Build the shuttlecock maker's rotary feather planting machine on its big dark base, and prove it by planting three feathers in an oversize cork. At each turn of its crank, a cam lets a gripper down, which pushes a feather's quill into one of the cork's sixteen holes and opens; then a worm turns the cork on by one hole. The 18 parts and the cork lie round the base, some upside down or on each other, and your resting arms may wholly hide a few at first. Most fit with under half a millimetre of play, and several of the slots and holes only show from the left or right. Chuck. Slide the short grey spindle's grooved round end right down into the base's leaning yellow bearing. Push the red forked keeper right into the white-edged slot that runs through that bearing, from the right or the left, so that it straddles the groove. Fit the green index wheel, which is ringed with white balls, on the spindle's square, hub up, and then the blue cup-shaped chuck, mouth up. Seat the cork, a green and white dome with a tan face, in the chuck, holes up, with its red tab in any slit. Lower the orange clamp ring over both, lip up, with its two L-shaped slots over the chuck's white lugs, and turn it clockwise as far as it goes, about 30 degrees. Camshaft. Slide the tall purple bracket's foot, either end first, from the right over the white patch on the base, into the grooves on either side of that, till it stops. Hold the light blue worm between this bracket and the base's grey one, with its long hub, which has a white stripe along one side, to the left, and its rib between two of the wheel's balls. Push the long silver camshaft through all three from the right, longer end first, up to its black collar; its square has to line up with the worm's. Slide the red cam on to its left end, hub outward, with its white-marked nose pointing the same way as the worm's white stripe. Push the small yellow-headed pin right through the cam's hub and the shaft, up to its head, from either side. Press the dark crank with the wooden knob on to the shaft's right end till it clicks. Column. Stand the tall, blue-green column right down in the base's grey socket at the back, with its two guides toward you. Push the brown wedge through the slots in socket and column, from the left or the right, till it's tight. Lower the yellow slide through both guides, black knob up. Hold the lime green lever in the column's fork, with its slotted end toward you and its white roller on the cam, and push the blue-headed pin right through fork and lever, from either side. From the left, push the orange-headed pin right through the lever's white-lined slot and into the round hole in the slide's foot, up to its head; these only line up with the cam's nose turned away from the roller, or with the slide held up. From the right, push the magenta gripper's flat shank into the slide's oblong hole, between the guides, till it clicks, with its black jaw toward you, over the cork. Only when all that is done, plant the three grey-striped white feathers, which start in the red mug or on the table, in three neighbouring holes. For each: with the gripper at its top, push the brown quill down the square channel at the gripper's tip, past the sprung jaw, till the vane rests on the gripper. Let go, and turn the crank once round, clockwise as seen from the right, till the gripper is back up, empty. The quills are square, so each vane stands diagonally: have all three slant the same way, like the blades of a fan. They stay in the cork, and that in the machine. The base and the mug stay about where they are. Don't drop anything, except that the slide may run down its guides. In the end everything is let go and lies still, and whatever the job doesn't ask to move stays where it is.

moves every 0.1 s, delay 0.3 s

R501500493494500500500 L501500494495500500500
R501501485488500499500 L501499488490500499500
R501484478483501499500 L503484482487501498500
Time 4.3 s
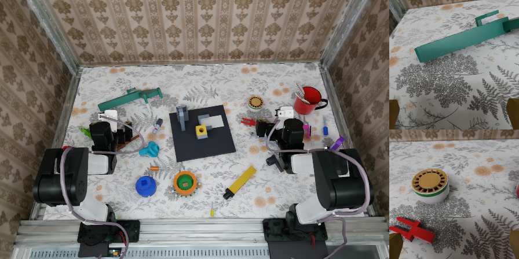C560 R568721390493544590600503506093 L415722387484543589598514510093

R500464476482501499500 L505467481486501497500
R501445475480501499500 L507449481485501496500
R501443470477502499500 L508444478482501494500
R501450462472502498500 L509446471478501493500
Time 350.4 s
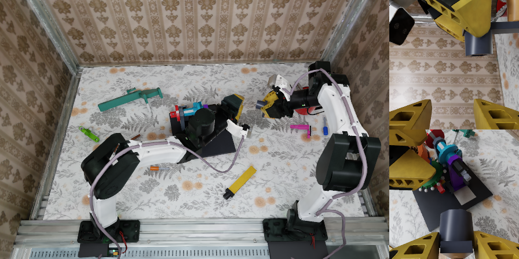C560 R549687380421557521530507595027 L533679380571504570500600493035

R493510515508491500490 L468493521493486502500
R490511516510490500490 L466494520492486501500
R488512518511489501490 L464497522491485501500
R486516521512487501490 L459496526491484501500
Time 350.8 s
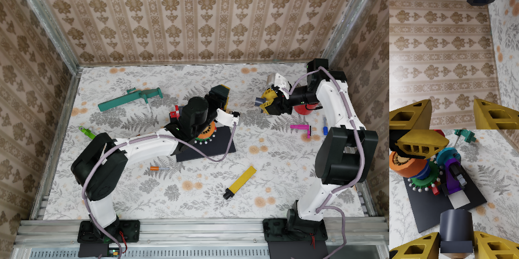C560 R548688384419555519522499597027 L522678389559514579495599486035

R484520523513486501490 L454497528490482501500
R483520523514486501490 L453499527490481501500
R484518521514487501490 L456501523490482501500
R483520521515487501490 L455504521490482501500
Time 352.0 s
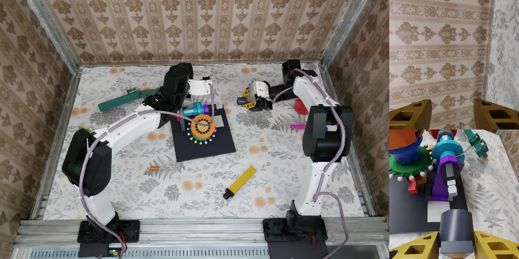C560 R536704396413548509491467594027 L490677411520534592503593464035

R480519506504494500490 L458544515487482502500
R482512503502497500490 L457547513488482502500
R483508500 L457547512489482501500
R488509499 L459549511490482501500
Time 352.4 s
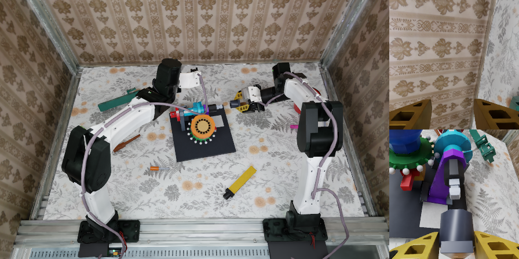C560 R530710397412546505484460590027 L478680417506541591510591459035

R493508499 L461551510491483500500
R497506500 L466548508493485500500
R498505500 L470552503493487500500
R498506499 L472557498494488501500
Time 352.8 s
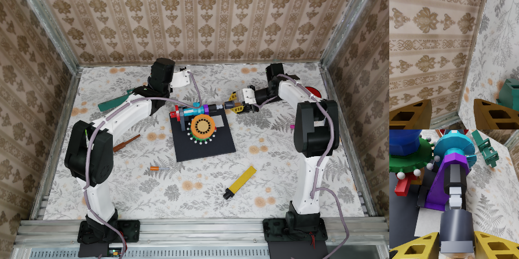C560 R526711397411546504482458589027 L466689421493547588517587454035

R498506499 L478554495494491501500
R498506498 L483552493494493502500
R498505498 L487546493496495502500
R499505498 L489543491497495501500
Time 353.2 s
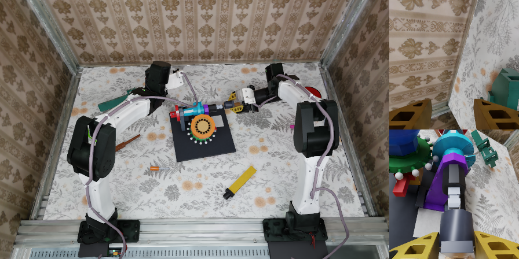C560 R526711398411546504483458589027 L459698423486551585522585453035

R500504500 L489543490497496502500
R501504500 L489541490496496502500
R501504500 L490534492497496502500
R501504500 L491531492497496502500
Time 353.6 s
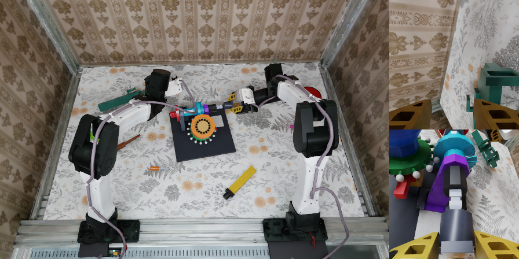C560 R525711397411546504483459590027 L458706421484553583522584451035

R501504500 L492530492497496502500
R501504500 L491532490496496502500
R501504500 L492533489495496502500
R501503500 L492534488495497502500
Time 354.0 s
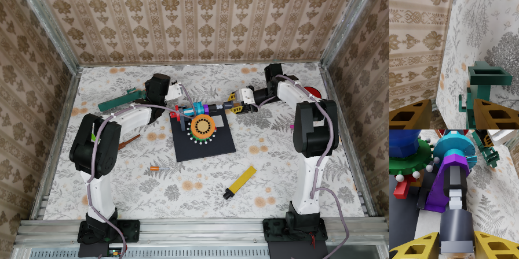C560 R525711397411546504483459590027 L457710420484553583522584451035

R501503500 L493534488495497503500
R501503500 L492532490496497503500
R500503501 L493528491496497502500
R500502501 L492525493496497502500
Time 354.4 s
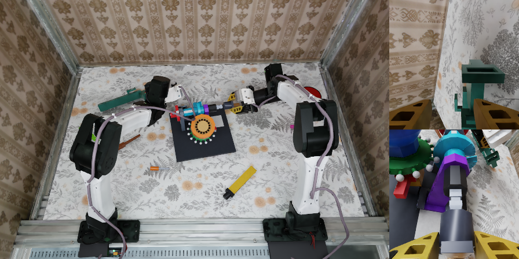C560 R525712397411546504483459590027 L457713419484553583522584450035

R500501500 L493525492496497502500
L493525492496497502500
L494525492496497502500
L494522493496497502500
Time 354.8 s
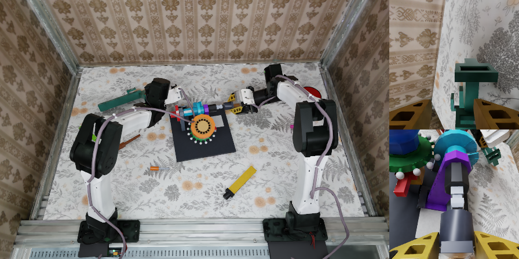C560 R525713397412546504483460590027 L456714418484554583522584450035

L495514495497498502500
L497504498
hold
hold
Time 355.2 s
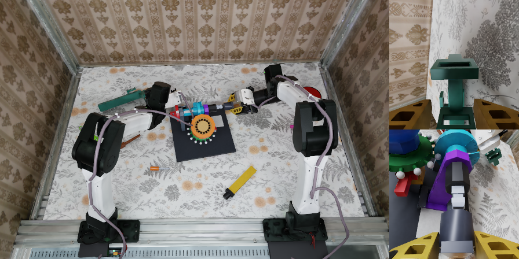C560 R525713397412547503483460590027 L455720417481556581522582448035

hold
hold
hold
hold
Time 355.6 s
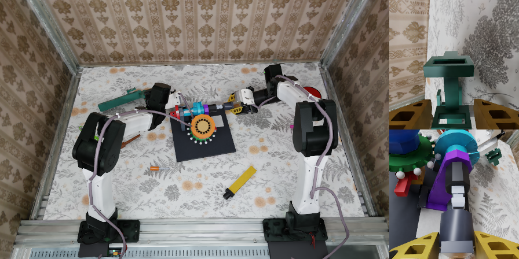C560 R525713397411546503482460590027 L454720416480556580522582448035

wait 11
R500499502500499502490
R500499504500499504490
R500499504500499504490
R500499504501499504490
R497498503501499504490
R495497502500499504490
R495498501500499504490
R495499501500499503490
R494499501499499503490
R494499500499499503490
R493499499498499503490
R493499500498499503490
R494499500498499503490
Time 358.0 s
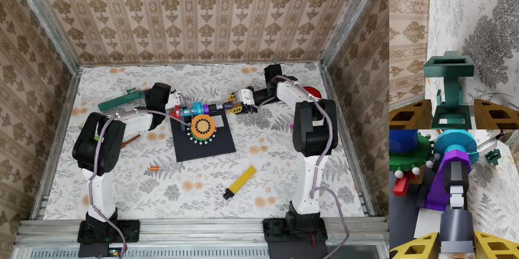C560 R525713397411546504482459589027 L454720416480556580522582448035

R495499500498499503490
R495499500498500503490
R496499500498500503490
R496500500498500503490
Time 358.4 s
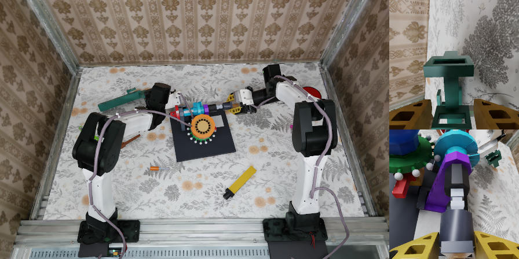C560 R524713397411546503482459589027 L454720416480556580522582448035

R496500499498499503490
R497501499499499503490
R498502500
hold
hold
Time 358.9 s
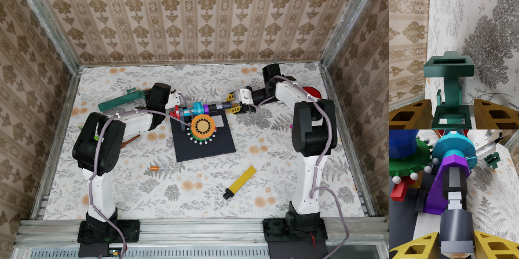C560 R523712397411545503483459590027 L454720416480556580522582448035

hold
hold
hold
R499500500499500500508
